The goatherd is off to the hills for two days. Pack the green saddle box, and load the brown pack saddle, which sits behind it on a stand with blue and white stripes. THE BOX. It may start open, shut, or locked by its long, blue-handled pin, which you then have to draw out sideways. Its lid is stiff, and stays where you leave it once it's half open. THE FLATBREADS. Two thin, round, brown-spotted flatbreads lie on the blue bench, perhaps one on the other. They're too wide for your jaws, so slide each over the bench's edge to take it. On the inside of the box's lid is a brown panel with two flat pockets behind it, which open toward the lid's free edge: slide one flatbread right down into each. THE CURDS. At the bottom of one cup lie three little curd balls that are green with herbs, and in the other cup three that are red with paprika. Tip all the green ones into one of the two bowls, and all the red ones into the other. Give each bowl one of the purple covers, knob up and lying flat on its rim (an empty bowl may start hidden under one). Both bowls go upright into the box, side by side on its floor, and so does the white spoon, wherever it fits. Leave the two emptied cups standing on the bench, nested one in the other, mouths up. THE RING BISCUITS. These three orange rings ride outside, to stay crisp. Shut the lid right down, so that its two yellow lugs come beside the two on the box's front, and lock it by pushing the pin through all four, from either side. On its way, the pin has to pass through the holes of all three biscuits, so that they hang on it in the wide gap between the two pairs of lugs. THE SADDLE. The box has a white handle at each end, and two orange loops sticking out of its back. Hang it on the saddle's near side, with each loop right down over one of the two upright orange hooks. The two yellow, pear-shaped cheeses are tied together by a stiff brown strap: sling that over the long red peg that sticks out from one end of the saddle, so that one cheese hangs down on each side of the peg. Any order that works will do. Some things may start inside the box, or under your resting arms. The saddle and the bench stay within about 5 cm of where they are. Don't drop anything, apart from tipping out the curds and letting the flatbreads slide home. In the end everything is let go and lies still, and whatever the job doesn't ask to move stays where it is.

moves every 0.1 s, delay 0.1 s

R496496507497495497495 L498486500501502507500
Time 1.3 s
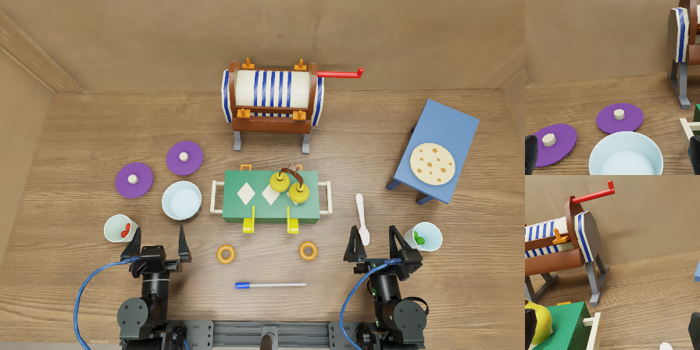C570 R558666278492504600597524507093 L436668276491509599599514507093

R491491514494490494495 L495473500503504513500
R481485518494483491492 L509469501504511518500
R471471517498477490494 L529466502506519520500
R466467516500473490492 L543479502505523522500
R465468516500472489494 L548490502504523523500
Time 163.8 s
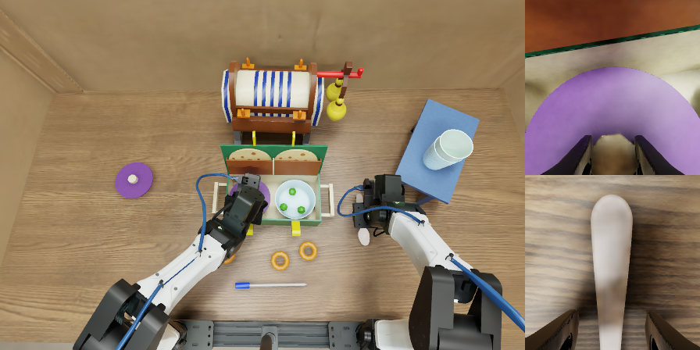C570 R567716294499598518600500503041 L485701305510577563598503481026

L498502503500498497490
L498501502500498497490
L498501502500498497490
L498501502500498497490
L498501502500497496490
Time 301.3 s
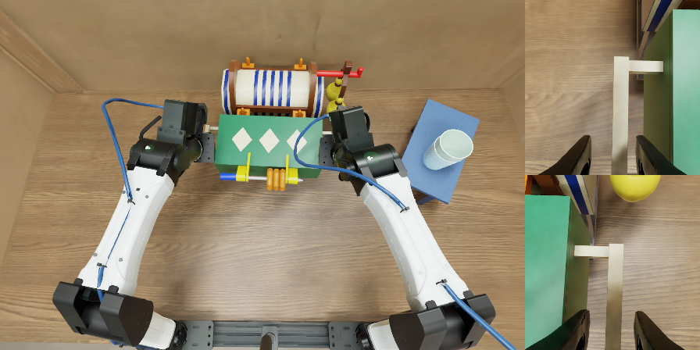C570 R538664326502585552600499498029 L457664328502586551600500496029

R505470468503501501518 L503476470502502500518
R505479468503501501508 L502487470501502500508
R508489463501502500523 L500497464498501500523
R508495462500502500523 L500501464498501501523
R509495463500502499510 L501500465498501500511
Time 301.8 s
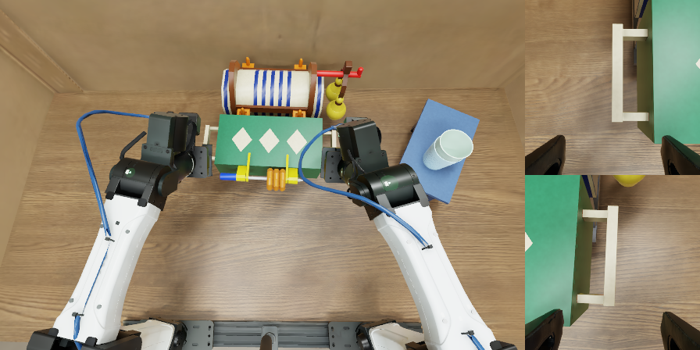C570 R539656314501585553600500499065 L456656315503585552600500495064

R508492475 L502498476
R507493480502502499523 L501498481500500500523
R507496481501502499523 L501502483499500500523
R508497480501502499511 L501502482498500500510
R508495483502502499500 L501500485
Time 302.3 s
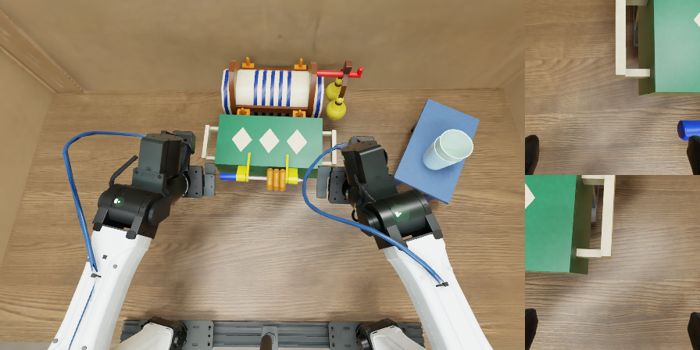C570 R540654303500585553600501499092 L455655305503585553600500495092

R507495486501502498500 L501500488
R506497488501502498500 L501502490
R506498489501503498500 L501503490
R507497489501503498500 L501502490
R507496489501503498500 L501501490
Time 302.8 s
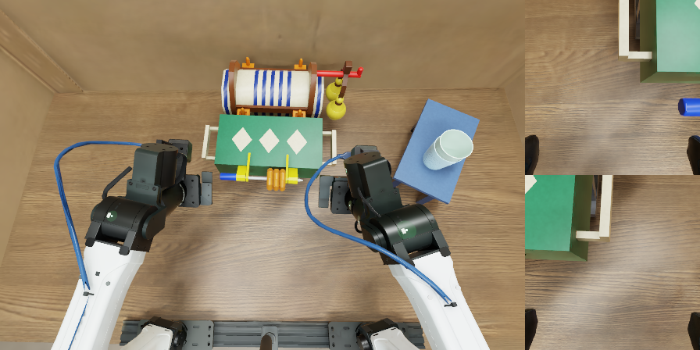C570 R541654299499585553600501500092 L454654301503585553600500495092

R507496491501503498500 L502502493
R507498494501502498500 L502503495
R506498496501502498500 L503504497
R506499497501502498500 L503504498
R506499498501502498500 L503503499
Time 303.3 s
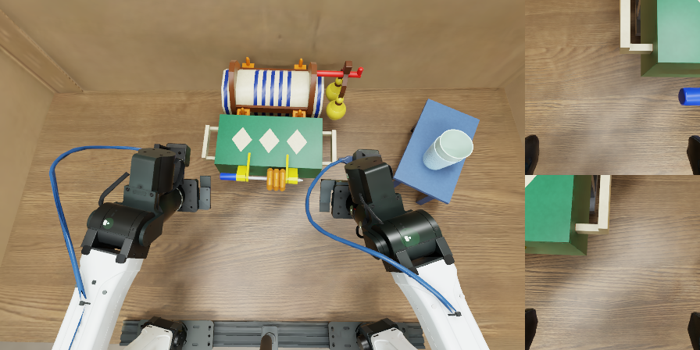C570 R541653297500585553600501499092 L454654299503585553600500495092

R506499497501502498500 L503503499
R505498498 L503503499
R504498499 L502502500
R502499500 L501502500
hold
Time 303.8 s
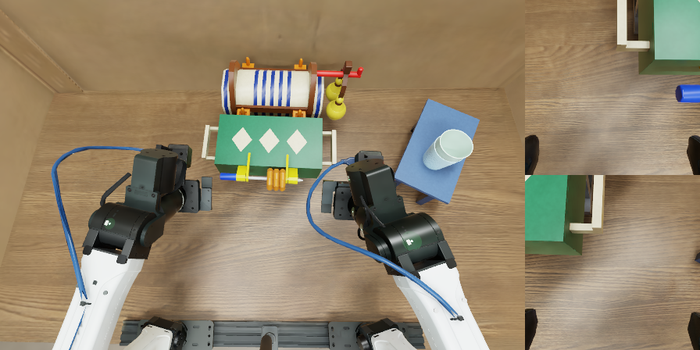C570 R543653296502584554600499498092 L454654298503585552600500494092

hold
hold
hold
hold
hold
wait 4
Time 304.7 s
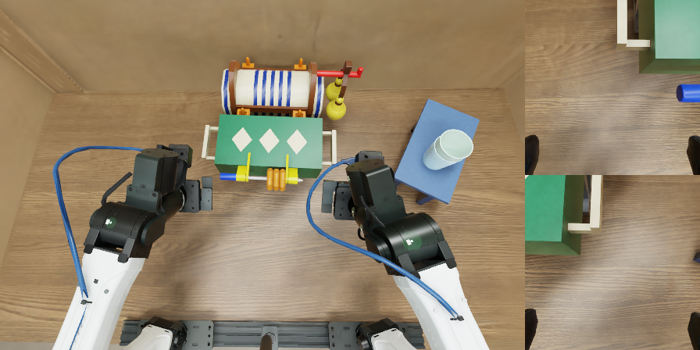C570 R543653296502584554600499497092 L454654298503586552600500495092

hold
hold
hold
hold
hold
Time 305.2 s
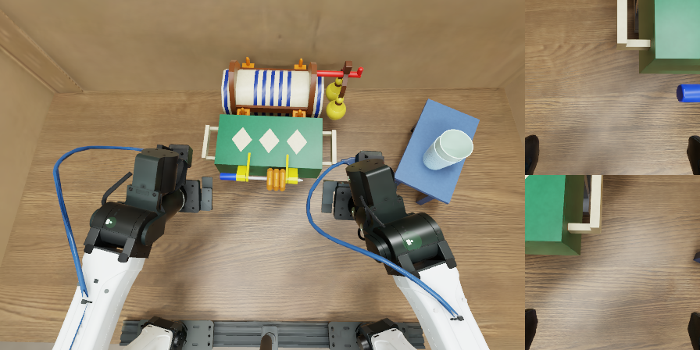C570 R543653296502584554600499497092 L454654298503586552600500495092

hold
hold
hold
hold
hold
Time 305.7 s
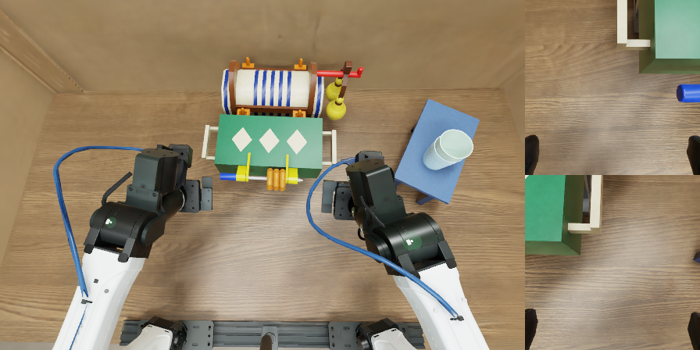C570 R543653296502584554600499497092 L454654298503586552600500495092

done
